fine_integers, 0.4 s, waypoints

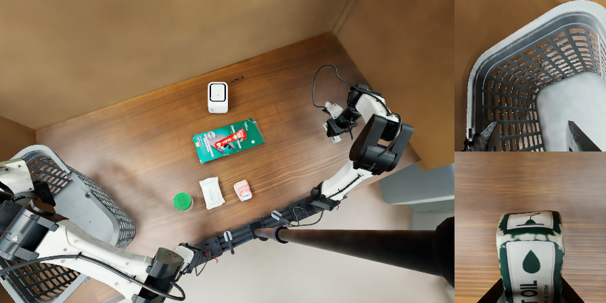R 233 -462 58, -5 3 -100, -2 -100 -3, 35. L 312 547 380, 57 54 -61, 21 -82 -53, 45. Camera 52 100 936, 30 -12 -95, -37 -93 0
23313,-46235,5776,-31124,375,796,3455,31227,54749,38018,-23820,-211,-8551,4476

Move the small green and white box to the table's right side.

23996,-59493,6192,-31345,-401,275,0,31228,54750,38041,-23795,-219,-8573,4518
